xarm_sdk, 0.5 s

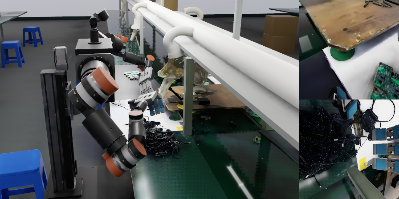R 273 -84 114, 29 -1 -96, -77 -59 -23, 53, tips -100 -59 140, -108 -125 141, -84 -144 139, -57 -160 136. L 377 501 52, 64 6 -77, 9 -100 -1, 137, tips -103 38 147, -153 199 131, -123 215 130, -91 228 130. Camera 42 -1768 838, 13 93 -34, 99 -14 0
right.set_servo_cartesian([272.9, -84.2, 113.8, -166.4, -10.2, -55.2])
right.set_gripper_position(319)
right.move_thumb(-100.5, -58.8, 140.2)
right.move_index(-108.4, -124.9, 141.1)
right.move_middle(-83.6, -143.9, 138.8)
right.move_ring(-56.7, -159.8, 135.5)
left.set_servo_cartesian([376.5, 501.0, 52.2, -179.6, -39.9, 4.7])
left.set_gripper_position(802)
left.move_thumb(-103.4, 38.1, 146.6)
left.move_index(-153.1, 198.9, 130.8)
left.move_middle(-122.8, 215.1, 130.3)
left.move_ring(-90.7, 227.6, 130.3)

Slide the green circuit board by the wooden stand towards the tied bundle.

right.set_servo_cartesian([272.6, -84.2, 113.5, -166.4, -10.1, -55.2])
right.set_gripper_position(323)
right.move_thumb(-100.0, -58.9, 140.1)
right.move_index(-108.0, -124.4, 140.9)
right.move_middle(-83.3, -143.5, 138.7)
right.move_ring(-56.3, -159.2, 135.3)
left.set_servo_cartesian([373.4, 496.3, 52.1, -179.6, -39.8, 4.7])
left.set_gripper_position(823)
left.move_thumb(-103.3, 38.3, 146.6)
left.move_index(-153.3, 199.2, 130.7)
left.move_middle(-122.5, 214.5, 130.6)
left.move_ring(-90.4, 227.0, 130.6)
